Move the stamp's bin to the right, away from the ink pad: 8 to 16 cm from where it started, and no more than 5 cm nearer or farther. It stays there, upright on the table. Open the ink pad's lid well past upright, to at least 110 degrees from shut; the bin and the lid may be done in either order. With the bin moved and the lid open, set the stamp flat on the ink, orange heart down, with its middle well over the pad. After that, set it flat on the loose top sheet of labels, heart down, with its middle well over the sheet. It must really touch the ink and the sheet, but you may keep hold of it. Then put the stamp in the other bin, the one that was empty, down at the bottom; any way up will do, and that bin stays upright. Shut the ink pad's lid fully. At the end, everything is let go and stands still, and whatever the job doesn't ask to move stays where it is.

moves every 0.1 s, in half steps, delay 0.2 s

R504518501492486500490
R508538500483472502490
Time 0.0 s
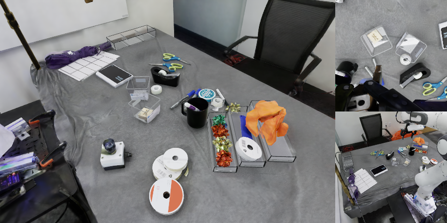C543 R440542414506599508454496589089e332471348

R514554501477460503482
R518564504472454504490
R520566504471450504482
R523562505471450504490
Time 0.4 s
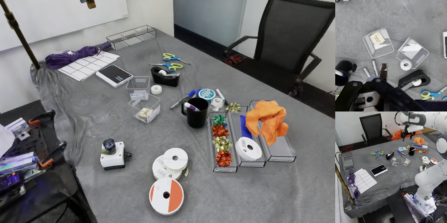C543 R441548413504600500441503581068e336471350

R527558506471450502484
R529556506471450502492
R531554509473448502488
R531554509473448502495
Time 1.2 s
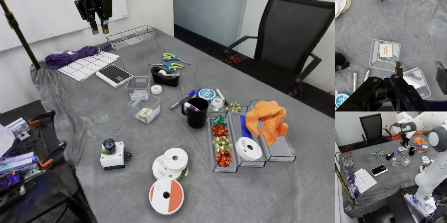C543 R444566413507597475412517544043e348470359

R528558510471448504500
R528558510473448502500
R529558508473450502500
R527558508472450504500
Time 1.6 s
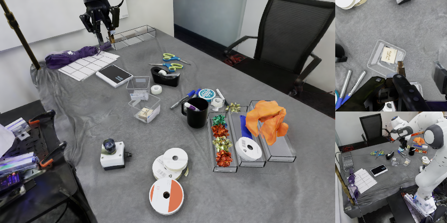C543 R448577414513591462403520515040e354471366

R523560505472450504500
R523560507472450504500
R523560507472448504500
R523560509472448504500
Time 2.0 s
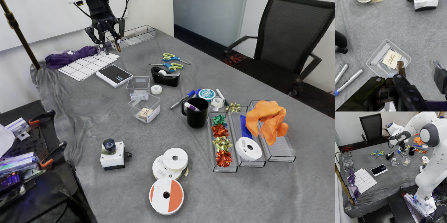C543 R451586414522586453402519488040e360473371

R523560509474450505500
R521560509474450505500
R521560509472450504500
R521560509472450504500
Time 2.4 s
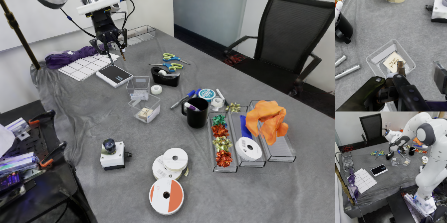C543 R453595415533579448408514463040e365475376

R521560509472450506500
R521562509472450506500
R521558509474452505500
R518550510478458505500
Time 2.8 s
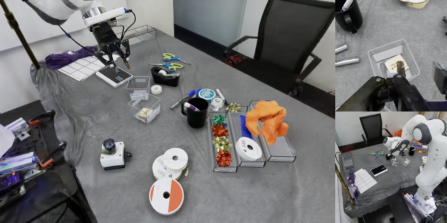C543 R456604415544572447420505440040e369478380

R514542509481464504500
R512526509487474503500
R510520508489478502500
R511516506491480502500
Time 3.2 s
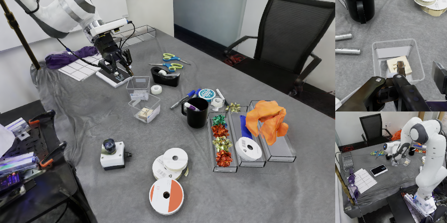C543 R457612416553567448432496427040e373480384

R511516506491482502500
R509516504491482502500
R509518504491482502500
R509520506491482502500
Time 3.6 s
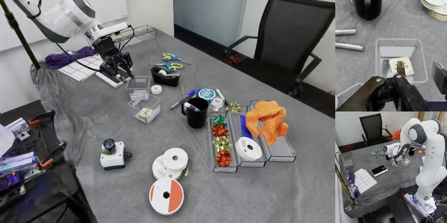C543 R458614416556565449438493422040e375482386

R507514504493486503500
R507508504495490503500
R507502504498492502500
R507500504500494502500
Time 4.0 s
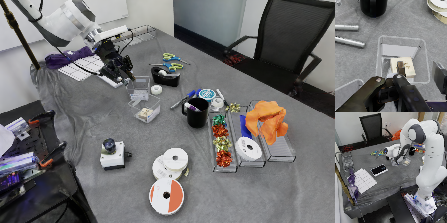C543 R459616416559564450442490419040e376483387

R507498506
R505498503
R505498503
R503498503
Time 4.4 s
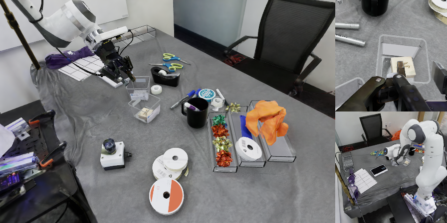C543 R459617416559564451444489418040e376483387

R502498502
hold
hold
hold
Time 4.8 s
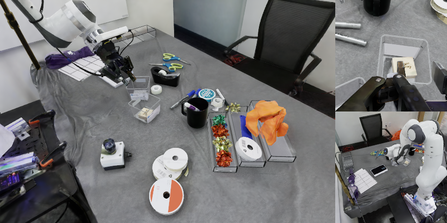C543 R459617417559564451445488417040e376483387

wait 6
R525514506
R548532513500504500500
R546534512
R558552517
R567564519498506502500
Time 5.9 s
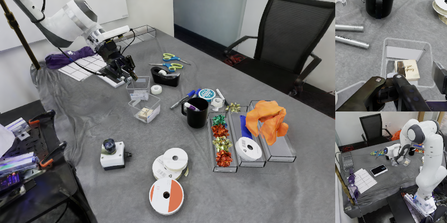C543 R462617417560564452445489417040e377484388

R554558516
R557562512
R554564506
R552564497
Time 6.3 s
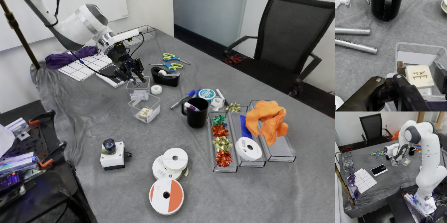C543 R470622419559564450443489419040e383489392

R546564486
R541562480
R533558481
R525548487
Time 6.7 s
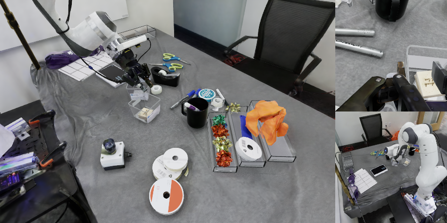C543 R477629418559563449443488419040e388495395

R521542490
R518538494
R516536493504504499500
R511532494504506499500
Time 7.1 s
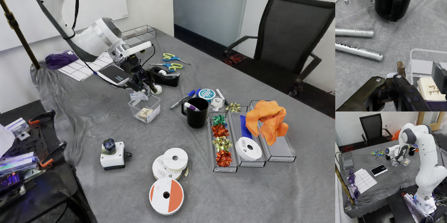C543 R480633415558563449443487419040e391498396

R511532494504506499500
R512532492504504499500
R512534492504504499500
R512534490504504499500
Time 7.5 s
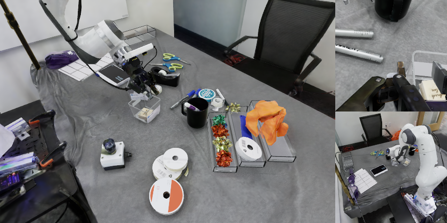C543 R481634415558563449443487419040e392499396

R510532494504504499500
R507528497504504499500
R502524498504504499500
R502522500505506497500
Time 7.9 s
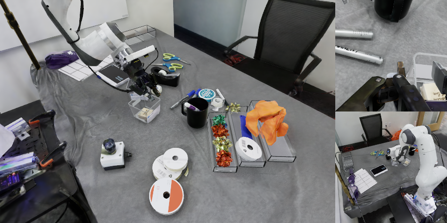C543 R483636413558563449443486419040e393500396

R502522500505506497500
R502522500504504499500
R500520500
R500514500
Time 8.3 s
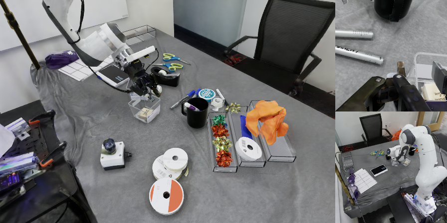C543 R483637413558563449443487419040e394501396

R500508502
hold
hold
R500496502
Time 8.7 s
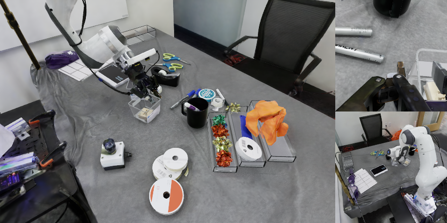C543 R483639413557564449442488420040e395502397

R498496500
R498496498
R498496498
R498496498
R498496498
R498496498
R498496498
R498496498
R498496498
R498496498
R498496498
R498496498
R498496498
R498498498
R497498497
R497500497
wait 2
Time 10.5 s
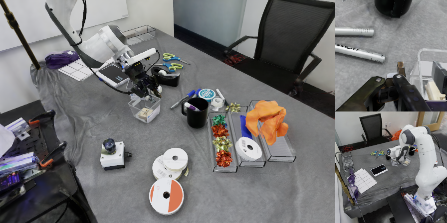C543 R483639414558564449442489419040e395502396

hold
hold
hold
R500498500500500500461
R500500500500500500461
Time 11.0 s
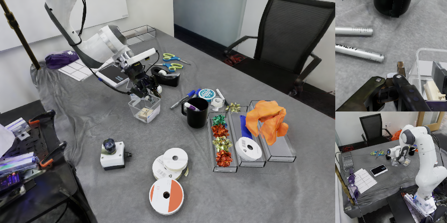C543 R483639413557564449442488419040e395502396

R500500500500500500463
R500500500500500500473
R500500500500500500483
R500500500500500500493
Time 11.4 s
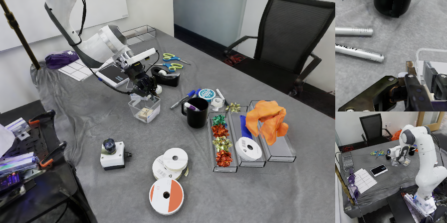C543 R483639413557564449442488419008e395502396

hold
hold
hold
hold
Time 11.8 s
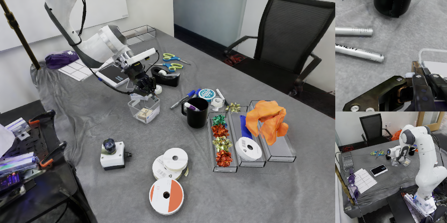C543 R483639413558564449442488419003e394501396

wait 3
R496480499502502498497
R495462497502504498497
R472448488513514495497
R450440477524526493497
R431440468533534491497
R421444466539540490497
R421450468541542489497
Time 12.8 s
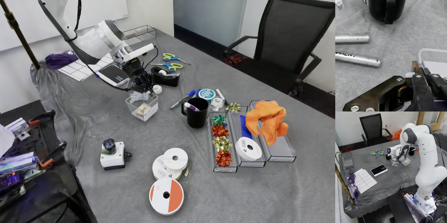C543 R479632411556566449435496424003e391496393

R427456470542542487497
R436464476540544484497
R443470479539546482497
R450476485535546479497
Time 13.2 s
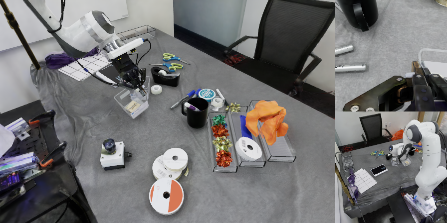C543 R470625406551571451423513438003e384487386

R456478488535546479497
R459482491533546479497
R461482491533548479497
R463484492534548477498
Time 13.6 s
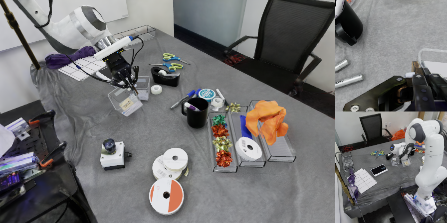C543 R464622403548573452414529459003e379483382

R464484494532546474497
R464488494531546472497
R464490494529546472497
R466492497527546469498
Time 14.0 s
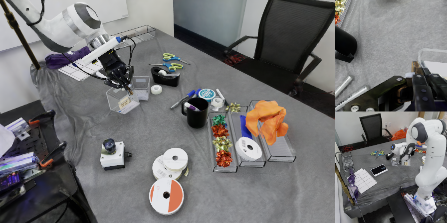C543 R460620401546574452412542480003e376480380

R468494497525544469497
R470494495522544466498
R473494492518544463497
R475496490515544460498
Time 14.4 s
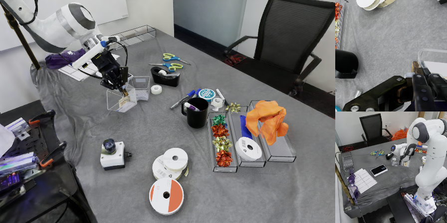C543 R455620400546574452416555505003e374479379

R477496491513542458498
R477500491513542458497
R479504493511540457497
R481510494510538455497
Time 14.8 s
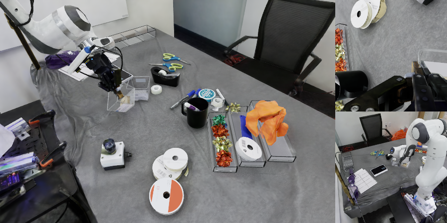C543 R451621398547571447430567526003e372479380

R481514494506536452497
R481522494504534452497
R481526494503534449497
R484528497501532449497
